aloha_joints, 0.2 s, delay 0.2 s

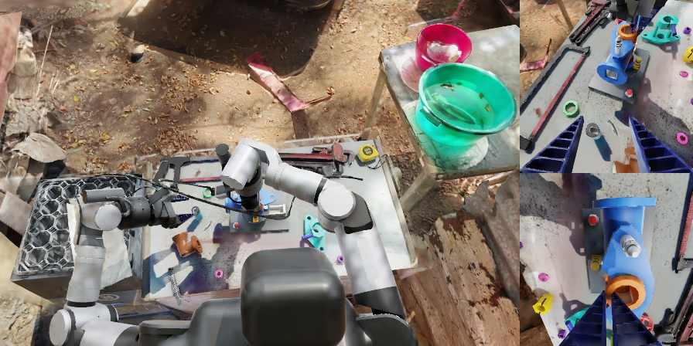R joints -104 -17 78 -55 -94 88 -117, 422 27 170, -1 0 -100, 100 -3 -1, 8. L joints -18 57 5 -98 99 77 146, 408 232 203, 30 -73 -62, -93 -38 -1, 56. Camera 18 17 1204, 44 -1 -90, -6 -100 -2
[-0.319, 0.996, 0.089, -1.711, 1.726, 1.336, 2.551, 0.54, -1.808, -0.295, 1.362, -0.959, -1.642, 1.528, -2.044, 0.07]

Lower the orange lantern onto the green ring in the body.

[-0.319, 0.996, 0.089, -1.711, 1.726, 1.336, 2.551, 0.55, -1.793, -0.287, 1.371, -0.951, -1.634, 1.513, -2.047, 0.00]
